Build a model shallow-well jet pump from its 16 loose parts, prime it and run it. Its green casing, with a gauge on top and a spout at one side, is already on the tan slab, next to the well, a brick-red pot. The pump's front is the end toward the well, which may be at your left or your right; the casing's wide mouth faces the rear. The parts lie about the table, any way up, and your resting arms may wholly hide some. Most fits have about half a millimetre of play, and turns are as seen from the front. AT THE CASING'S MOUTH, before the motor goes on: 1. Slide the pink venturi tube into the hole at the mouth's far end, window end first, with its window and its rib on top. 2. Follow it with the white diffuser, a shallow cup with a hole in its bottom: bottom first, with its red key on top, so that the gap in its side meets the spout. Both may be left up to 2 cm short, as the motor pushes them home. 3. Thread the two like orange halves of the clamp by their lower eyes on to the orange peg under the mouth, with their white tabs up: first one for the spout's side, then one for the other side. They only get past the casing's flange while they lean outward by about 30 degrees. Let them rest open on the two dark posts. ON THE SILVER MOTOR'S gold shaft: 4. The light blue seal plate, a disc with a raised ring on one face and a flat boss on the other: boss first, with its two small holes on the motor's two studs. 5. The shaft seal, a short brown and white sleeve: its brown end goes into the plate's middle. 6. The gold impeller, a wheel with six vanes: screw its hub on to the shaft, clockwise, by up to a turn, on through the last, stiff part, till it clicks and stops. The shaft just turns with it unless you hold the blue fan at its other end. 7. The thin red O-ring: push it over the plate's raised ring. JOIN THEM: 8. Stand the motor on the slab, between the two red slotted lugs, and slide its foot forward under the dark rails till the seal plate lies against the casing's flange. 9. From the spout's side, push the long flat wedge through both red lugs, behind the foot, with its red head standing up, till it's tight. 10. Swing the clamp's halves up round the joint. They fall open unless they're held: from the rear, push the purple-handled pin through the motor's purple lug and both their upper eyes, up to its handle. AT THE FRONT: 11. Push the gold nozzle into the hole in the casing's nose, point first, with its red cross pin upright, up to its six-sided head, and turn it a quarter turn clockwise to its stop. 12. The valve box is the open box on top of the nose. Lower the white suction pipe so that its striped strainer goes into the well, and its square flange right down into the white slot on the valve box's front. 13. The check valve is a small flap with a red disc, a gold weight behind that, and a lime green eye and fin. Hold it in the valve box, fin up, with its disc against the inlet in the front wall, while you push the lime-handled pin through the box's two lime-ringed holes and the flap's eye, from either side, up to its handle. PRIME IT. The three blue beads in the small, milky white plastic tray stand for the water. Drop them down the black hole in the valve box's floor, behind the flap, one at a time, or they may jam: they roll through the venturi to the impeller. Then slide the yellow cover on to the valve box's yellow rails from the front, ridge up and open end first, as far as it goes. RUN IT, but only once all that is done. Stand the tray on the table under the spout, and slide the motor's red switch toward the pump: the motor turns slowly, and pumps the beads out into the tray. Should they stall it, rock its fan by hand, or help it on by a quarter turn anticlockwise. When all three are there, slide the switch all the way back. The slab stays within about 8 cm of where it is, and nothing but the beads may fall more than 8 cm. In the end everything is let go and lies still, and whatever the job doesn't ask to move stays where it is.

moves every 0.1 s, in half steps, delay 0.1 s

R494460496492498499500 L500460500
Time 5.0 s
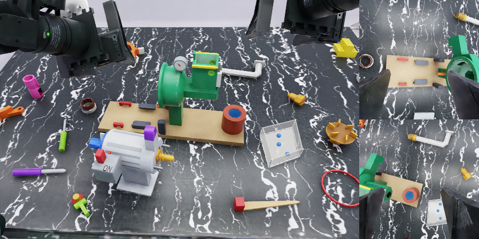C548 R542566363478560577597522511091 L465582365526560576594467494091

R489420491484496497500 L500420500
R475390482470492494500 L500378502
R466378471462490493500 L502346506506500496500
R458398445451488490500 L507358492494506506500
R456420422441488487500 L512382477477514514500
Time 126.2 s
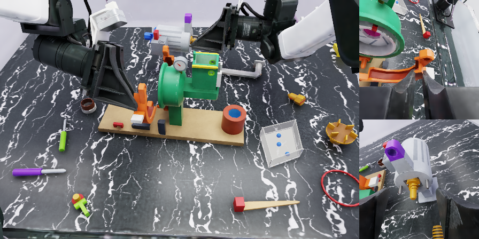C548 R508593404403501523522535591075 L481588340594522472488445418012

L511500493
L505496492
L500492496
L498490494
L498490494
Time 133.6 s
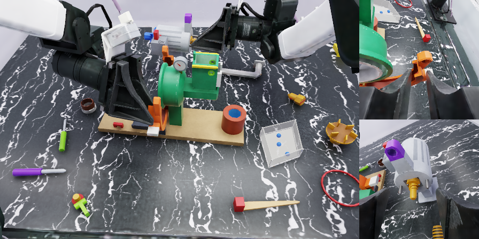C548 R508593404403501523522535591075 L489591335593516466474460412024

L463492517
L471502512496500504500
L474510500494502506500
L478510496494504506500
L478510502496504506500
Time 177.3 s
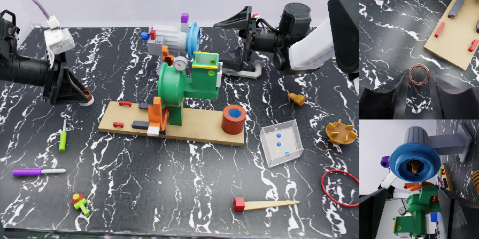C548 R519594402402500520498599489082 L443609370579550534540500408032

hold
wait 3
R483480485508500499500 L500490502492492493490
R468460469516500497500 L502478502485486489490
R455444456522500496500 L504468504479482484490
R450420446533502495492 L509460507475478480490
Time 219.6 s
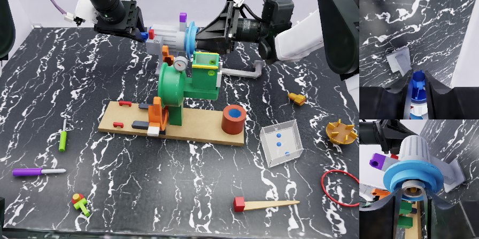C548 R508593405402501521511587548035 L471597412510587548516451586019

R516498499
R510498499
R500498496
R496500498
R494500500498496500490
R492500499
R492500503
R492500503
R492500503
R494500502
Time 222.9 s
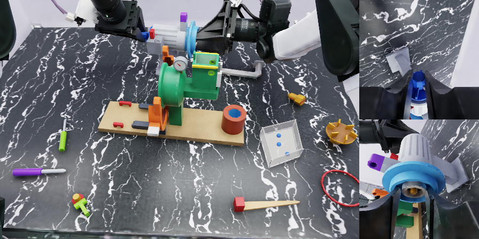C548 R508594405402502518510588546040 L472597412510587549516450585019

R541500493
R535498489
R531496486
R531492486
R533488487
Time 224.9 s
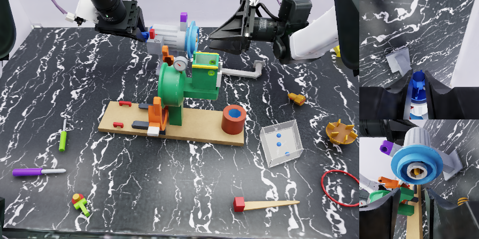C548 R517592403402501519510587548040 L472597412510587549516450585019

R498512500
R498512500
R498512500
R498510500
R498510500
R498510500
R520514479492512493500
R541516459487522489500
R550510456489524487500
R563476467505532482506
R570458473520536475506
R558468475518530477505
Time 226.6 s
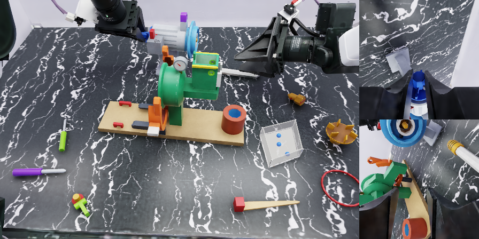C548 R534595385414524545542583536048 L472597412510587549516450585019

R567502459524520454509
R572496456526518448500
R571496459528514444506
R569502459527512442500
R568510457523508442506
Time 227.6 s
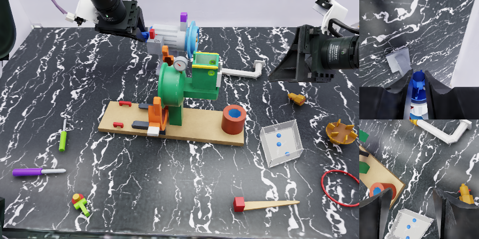C548 R555595368443554562582535545067 L472597412510587549516450585019

R562514457507488438507
R560514455505484440500
R556514456501482440506
R554512456499478442500
R551510460497476442500
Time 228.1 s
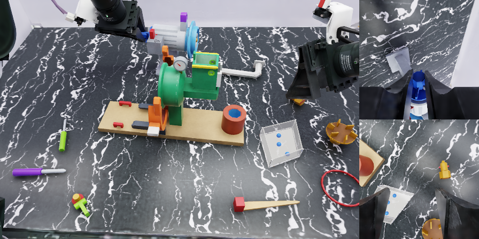C548 R563597360456567560585509552075 L472597412510587549516450585019

R549502464496474444500
R546496472494470445500
R546488478494468447500
R542484481492464449500
R538488481490462451500
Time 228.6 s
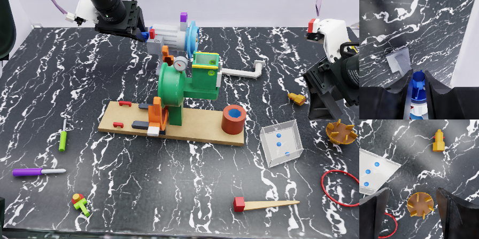C548 R573601351472583548574487565076 L472597412510587549516450585019

R534492479484462455500
R532498480481460456500
R529502482477460460500
R527506482473458462500
R525506484471458464500
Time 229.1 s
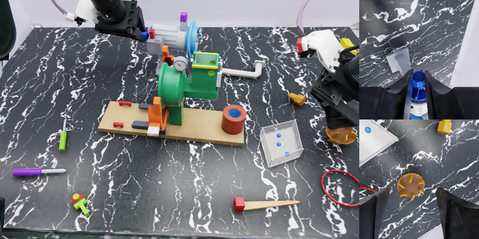C548 R579602346484593533554480581076 L472597412510587549516450585019

R523506486471458466500
R517502489478468476500
R515502491478468478500
R512502495477468480500
R510500499479470482500
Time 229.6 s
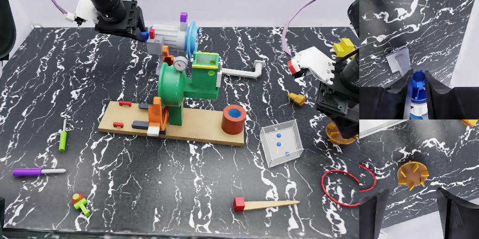C548 R582604343493598517535486593076 L472597412510587549516450585019

R508504499477470484500
R506506496475470484500
R506504500475470484500
R502502502481476488500
R502496500489484493500
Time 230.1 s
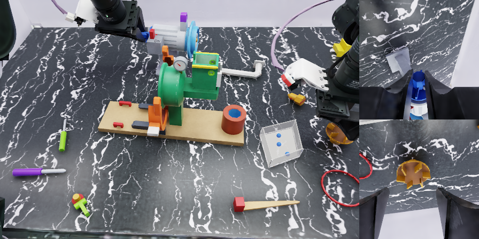C548 R583607343499600504520496598076 L472597412510587549516450585019

R502492500494490496500
R500490504496494498500
R500490504496494498500
R500490504496494498500
R500492504
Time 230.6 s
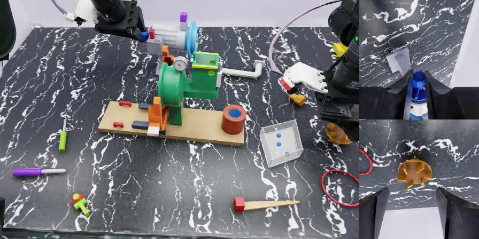C548 R584606343500600503517497598076 L472597412510587549516450585019

hold
hold
hold
hold
hold
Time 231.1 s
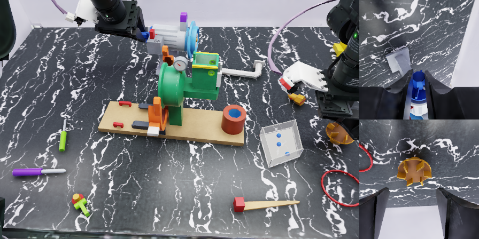C548 R584606343501600501516499599076 L472597412510587549516450585019

hold
R498514502
R498526502
R498534502
R500532498
R500534494
R501534492
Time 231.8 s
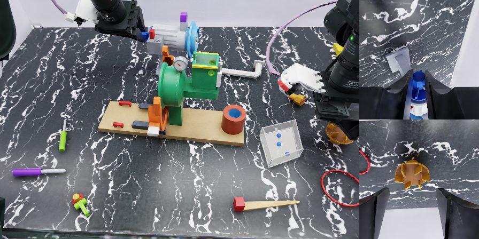C548 R583608344501600501515499599076 L472597412510587549516450585019

R501536492
R499538490
R499538490
R499536490
R501528490
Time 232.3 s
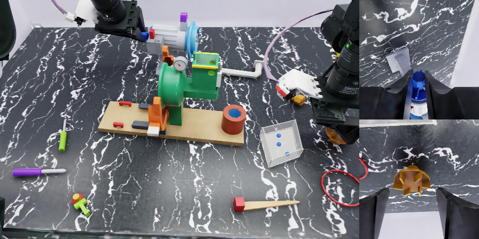C548 R583612344501600501515499599076 L472597412510587549516450585019

R501522492
R501518490
R501518488
R501518488
R501518488
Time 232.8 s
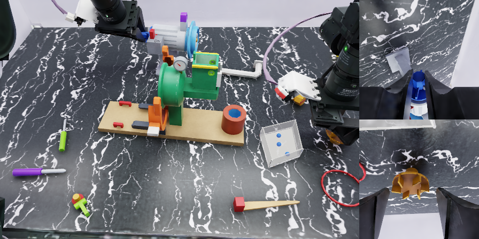C548 R583613344501600502515498599076 L472597412510587549516450585019

R501514488
R500508494
R500504498
hold
hold
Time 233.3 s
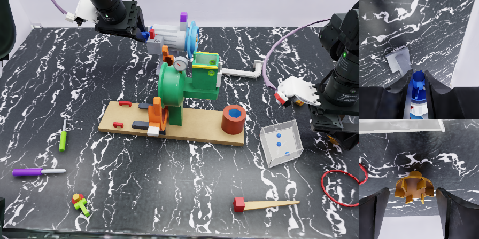C548 R583614343501600501515499599076 L472597412510587549516450585019

R500500498500500500460
R500500498500500500460
R500500498500500500460
R500498498500500500460
R500498498500500500460
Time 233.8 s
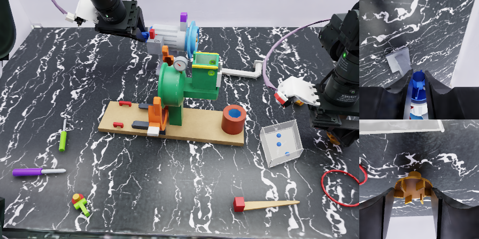C548 R583615343501600501515499599057 L472597412510587549516450585019

R500500498500500500460
R502486498
R502474498
R502462498
R502450502
R502450506
R501452514506500500490
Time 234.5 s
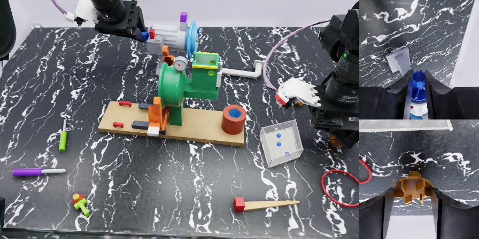C548 R583613341501600498515502599057 L472597412510587549516450585019

R501460514508500501490
R501466514508500501490
R501468514508500501490
R501468516508500501490
R501470516508500501490
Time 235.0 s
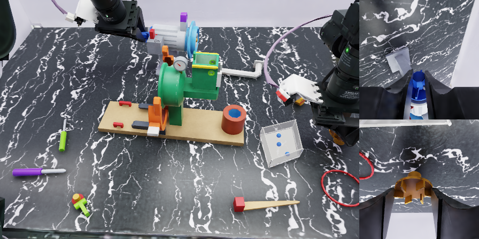C548 R583611341501600498515502599057 L472597412510587549516450585019

R501480510506500500490
R502494502
hold
R500504498
R500504500
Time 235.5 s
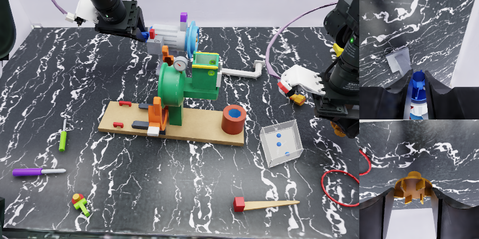C548 R583608343501600502515498599058 L472597412510587549516450585019

R500504500
R500504500
R498504500
R498504500
R500504500
R500504500
hold
R493490508511490507490
R489474515521482514490
R478466528532472523490
R469464536538468527490
R460472545542466529490
R452482552540464529490
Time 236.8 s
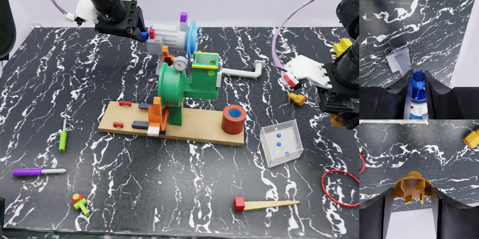C548 R580602347490598516503484599058 L472597412510587549516450585019

R445486558542464529490
R443484566544464532490
R440482570546464532490
R440478574548462532490
R436478575550462532490
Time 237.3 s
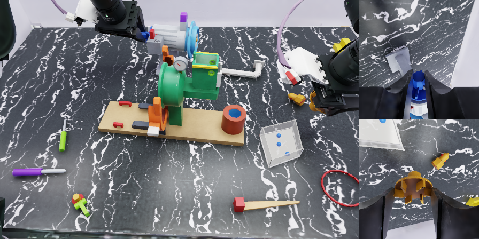C548 R571601356470590531488464593058 L472597412510587549516450585019

R434476577552462532490
R432478577551462534490
R430478579551462534490
R426482578549460534490
R424486576547460534490
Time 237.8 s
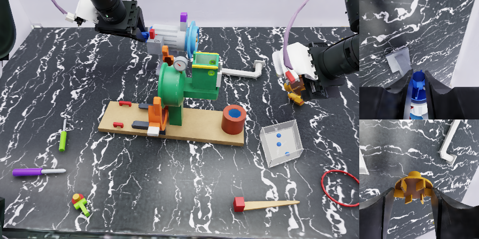C548 R560599368449574543479440577058 L472597412510587549516450585019

R424484574549460534490
R422480572549458534490
R420476570551458534490
R420474568551458534490
R419470566553458534490
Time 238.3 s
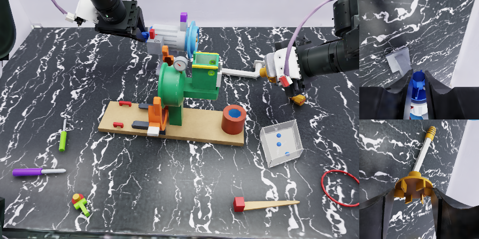C548 R550600381429554546478422559058 L472597412510587549516450585019

R415464563555456534490
R413458561557456535490
R413450563559456535490
R415440563563456535490
R417436560561458535490
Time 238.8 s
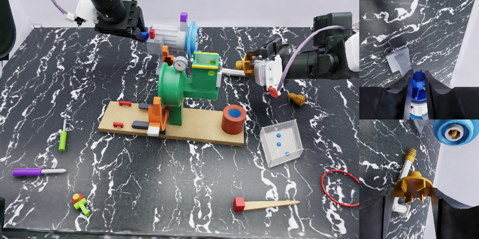C548 R539603390415534540483409539058 L472597412510587549516450585019

R437440539550466528490
R442442527544468526490
R446444518540470523490
R446452518540472523490
R457464509531478516490
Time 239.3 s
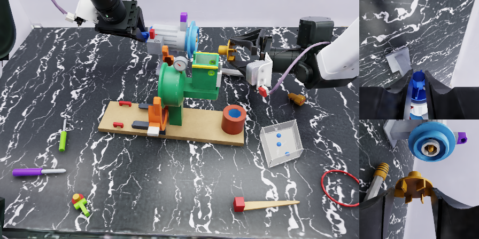C548 R528598399405510530493401513058 L472597412510587549516450585019

R462470501523482512490
R468466499519486510490
R468466503517490507490
R468478501513492507490
R470488500509492507490
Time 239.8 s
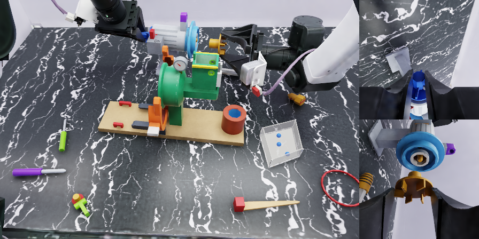C548 R523596400403503524498400504058 L472597412510587549516450585019

R472490502509494507490
R476488504510494505490
R482486503510496505490
R486486503508496503490
R490488501508498503490
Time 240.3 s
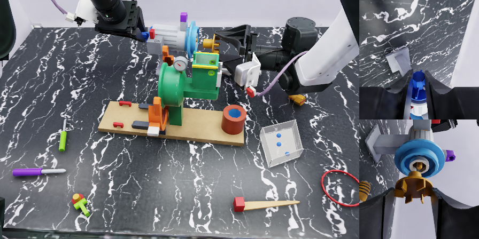C548 R519595401403501522499400502058 L472597412510587549516450585019

R492492501506498502490
R492494499506498502490
R492492499506498502490
R492494499
R494494500
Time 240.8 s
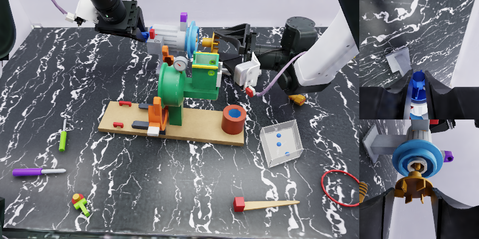C548 R519595401402501522500400501058 L472597412510587549516450585019

R498494500
hold
hold
hold
hold
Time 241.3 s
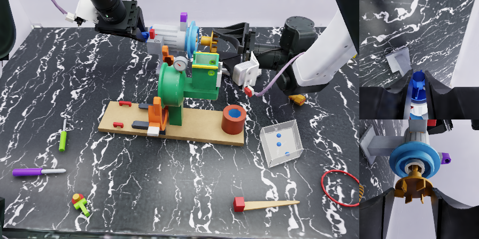C548 R518594401402499521500400499058 L472597412510587549516450585019

R500502502
R498502502
R494502502
R492502501
R490504501498498500490
R490504501
R492506503
R492508501
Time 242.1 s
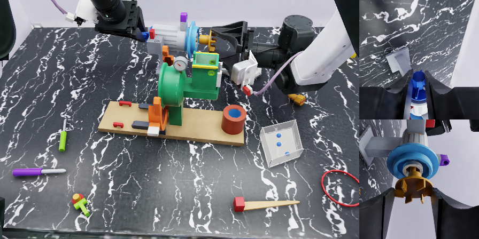C548 R517593401402499521501400498058 L472597412510587549516450585019

R492508499
R494508500
R496506500
R498506502
R500506502
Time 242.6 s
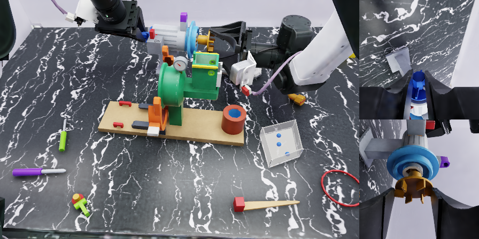C548 R516594401402499520501400498058 L472597412510587549516450585019

R500506502
R498506500
R498506500
R498504500
hold
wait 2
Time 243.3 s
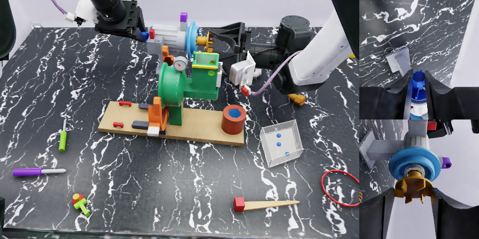C548 R516594401402500520500400500058 L472597412510587549516450585019

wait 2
R500500502
R500500504
R500500504
R498500506
R496498504
R494498504
R492498503
